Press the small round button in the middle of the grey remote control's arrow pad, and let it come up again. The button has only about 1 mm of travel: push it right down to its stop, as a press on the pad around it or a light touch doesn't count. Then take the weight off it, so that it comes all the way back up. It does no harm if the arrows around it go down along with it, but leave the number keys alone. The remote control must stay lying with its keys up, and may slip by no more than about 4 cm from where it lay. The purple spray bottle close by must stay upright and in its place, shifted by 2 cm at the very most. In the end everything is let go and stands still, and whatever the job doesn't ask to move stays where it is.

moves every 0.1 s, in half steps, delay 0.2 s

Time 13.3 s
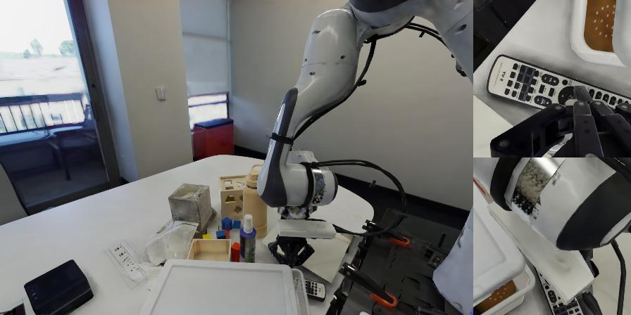C521 R536640373493595470400492500000e571472377

hold
hold
hold
hold
hold
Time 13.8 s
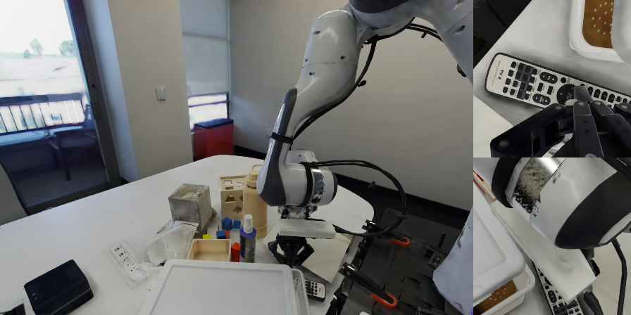C521 R536640373492595470400491500000e571473378

hold
R500508500
R500514500
R500520500
R498524500
R498524500
R498524500
R498520500
R498512502
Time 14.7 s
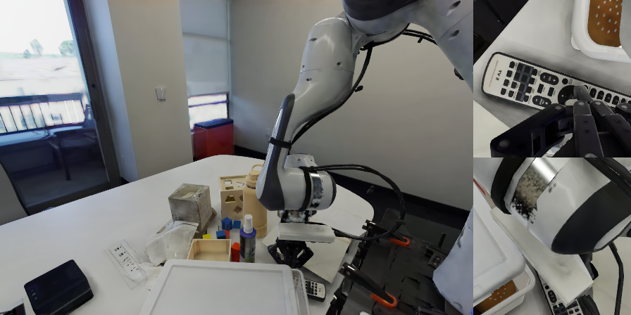C521 R536643373492595471400492500000e570475380

R498506502
hold
hold
hold
hold
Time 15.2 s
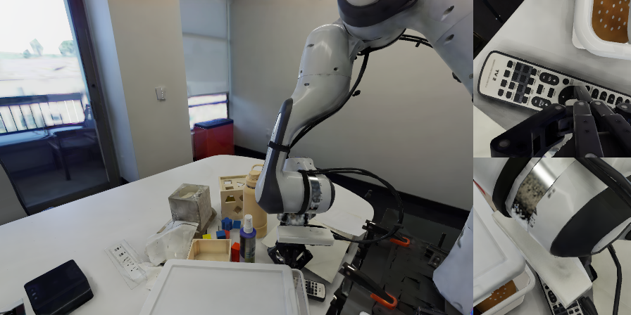C521 R536645373492595471400492500000e569477381

hold
R500506500
R500512500
R500516500
R500520500
R500522500
R500524500
R500530500
R500536500
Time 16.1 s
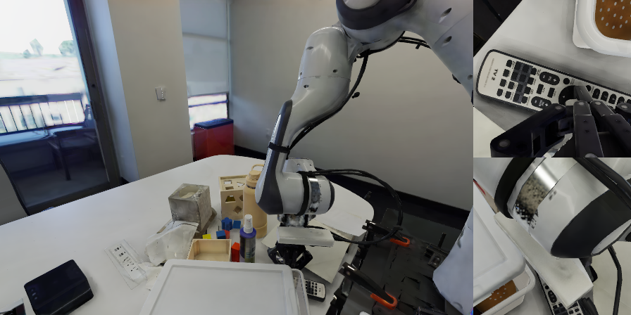C521 R536646373492595470400491500000e570478382

R500500500
hold
R500498500
R502496500
R502494500
R502492500
R502492500
R502458500
R502422500
R504376497
R509338492
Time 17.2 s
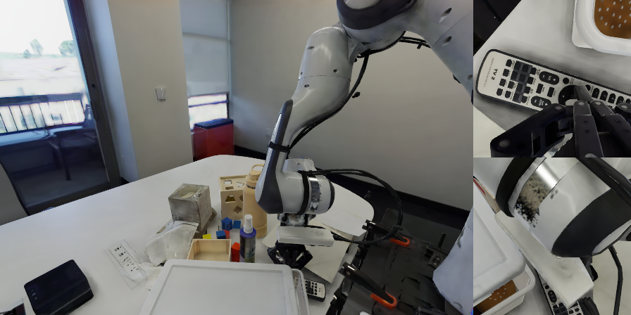C521 R535644374491595471400490500000e571475380

R514314489499500496540
R520350484499500496540
R525350481499500496540
R531396480499500494540
R531432482499500492540
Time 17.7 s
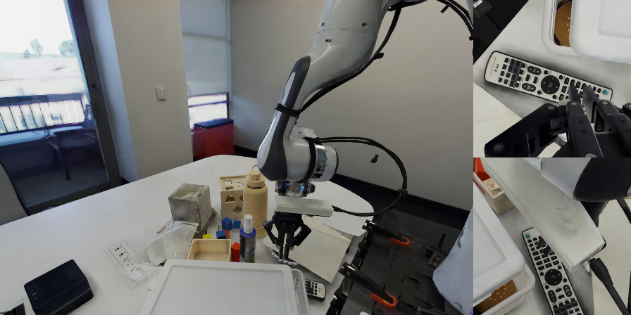C521 R532623376488595470401488501016e578459368

R528460485499500492540
R524478484499498492540
R520486484499498494540
R518486487499500494533
R514486489499500494524
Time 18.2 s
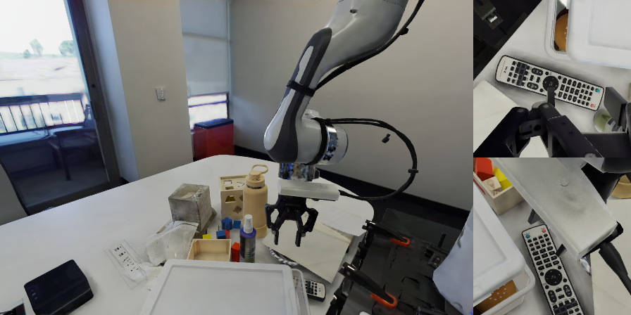C521 R534614375489595470401489500064e585452359

R509486492499500496515
R504490497500500498506
R500496500
hold
R500504502
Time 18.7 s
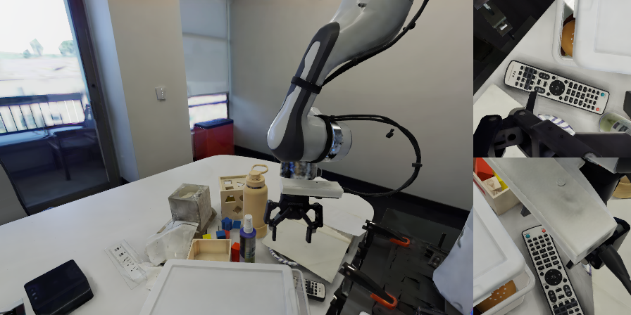C521 R536612373492595470400491500088e586450357

R500504500
R498504500
R498504500
R498504500
R498504500
R498504500
R498504500
R498504500
R498504500
R498504500
R498504500
R496502503
R496502503
R494500503
R496500503
hold
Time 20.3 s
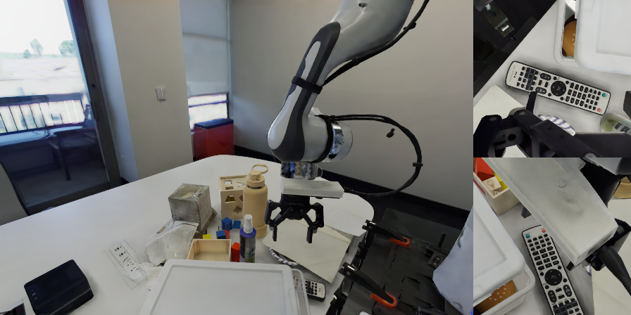C521 R536612373492595470400492500088e586450357

hold
hold
hold
hold
hold
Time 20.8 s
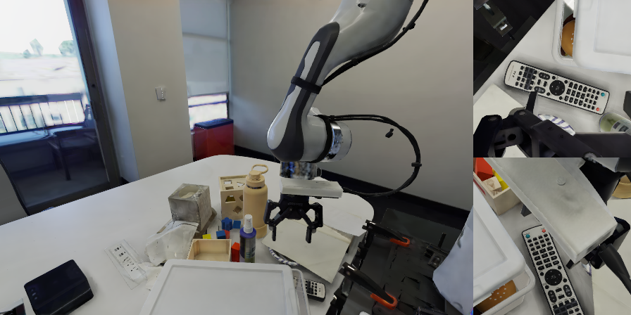C521 R536612373492595470400492500088e586450357

hold
hold
hold
hold
hold
